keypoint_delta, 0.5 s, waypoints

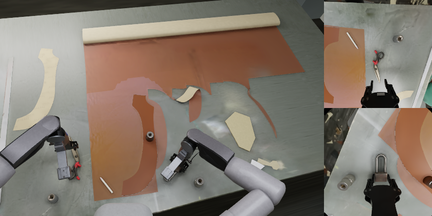R 195 1171 382, -7 100 -6, -73 -1 68, 47. L -295 1069 406, -3 99 11, -96 0 -27, 44. Camera 1191, 9 85 51, 99 -10 0

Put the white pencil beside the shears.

R486446518505500483489500519 L585523453547502451501500461
